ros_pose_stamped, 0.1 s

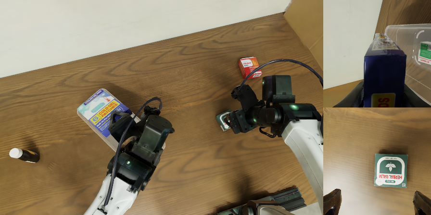R 303 -302 128, 37 13 -92, 19 -98 -6, 69. L 377 68 203, 84 31 -44, -39 -23 -89, 27. Camera 154 -2 776, 35 -10 -93, -28 -96 0
right_pose: {position: {x: 0.3034, y: -0.3020, z: 0.1277}, orientation: {x: -0.976, y: -0.086, z: -0.192, w: 0.050}}
right_gripper: {position: 0.0692}
left_pose: {position: {x: 0.3766, y: 0.0680, z: 0.2032}, orientation: {x: -0.715, y: 0.460, z: -0.319, w: 0.419}}
left_gripper: {position: 0.0267}

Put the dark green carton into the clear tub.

right_pose: {position: {x: 0.2926, y: -0.3124, z: 0.1119}, orientation: {x: -0.980, y: -0.085, z: -0.178, w: 0.033}}
right_gripper: {position: 0.0699}
left_pose: {position: {x: 0.3766, y: 0.0680, z: 0.2034}, orientation: {x: -0.715, y: 0.460, z: -0.319, w: 0.419}}
left_gripper: {position: 0.0000}
